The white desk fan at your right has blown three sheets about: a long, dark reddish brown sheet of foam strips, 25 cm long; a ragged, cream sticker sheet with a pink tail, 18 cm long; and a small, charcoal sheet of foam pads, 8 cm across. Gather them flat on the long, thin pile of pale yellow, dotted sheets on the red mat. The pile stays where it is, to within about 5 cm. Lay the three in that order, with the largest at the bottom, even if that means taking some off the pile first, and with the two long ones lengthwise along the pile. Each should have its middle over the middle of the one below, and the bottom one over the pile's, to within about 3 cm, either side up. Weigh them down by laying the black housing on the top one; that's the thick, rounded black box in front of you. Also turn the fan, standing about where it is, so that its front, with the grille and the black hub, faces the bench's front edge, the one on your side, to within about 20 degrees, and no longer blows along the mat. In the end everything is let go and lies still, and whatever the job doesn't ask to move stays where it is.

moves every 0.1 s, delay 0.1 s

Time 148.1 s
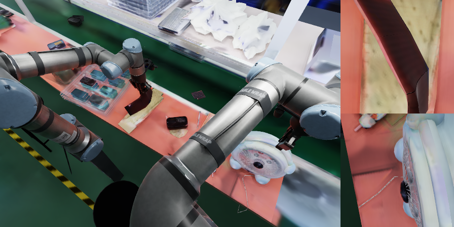C557 R596652314494600493566509575028 L459699410500600501585500448009

L520513476499506500491
L510508486499503500491
L504505493
L502503496
L501502497
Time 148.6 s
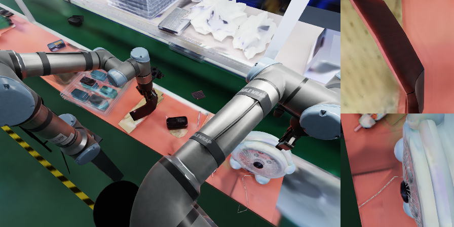C557 R596652314494600493566509575028 L466703403500600500582500442009

L500501498
hold
hold
hold
hold
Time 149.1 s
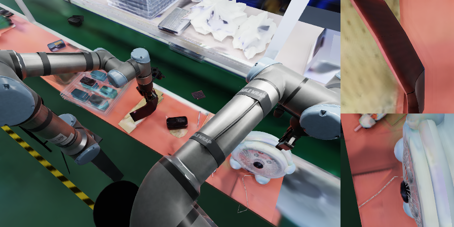C557 R596652314494600493566509575028 L466703402500600500582500442009

hold
hold
hold
hold
hold
